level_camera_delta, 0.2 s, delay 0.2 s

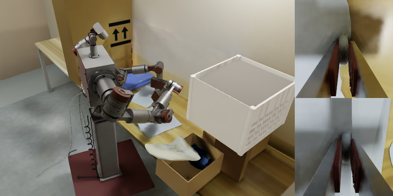R 55 1244 1648, -34 93 16, -48 -32 81, 8. L 102 1293 1929, 0 100 0, 85 0 -53, 8. Camera 1308, 0 56 83, 100 0 0

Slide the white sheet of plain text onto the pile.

R481526545510502506492 L500500500500500500492
